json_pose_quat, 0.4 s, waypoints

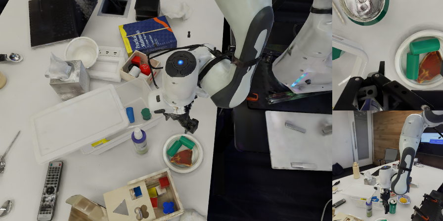R 395 212 126, -2 -1 -100, -84 54 1, 80. Camera 410 547 894, 3 -45 -89, -100 -8 0
{"arm": {"position": [0.395, 0.212, 0.126], "rotation": [0.012, 0.480, -0.877, -0.002], "gripper": 0.080}}

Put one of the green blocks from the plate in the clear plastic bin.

{"arm": {"position": [0.355, 0.231, 0.077], "rotation": [0.003, 0.528, -0.849, 0.008]}}
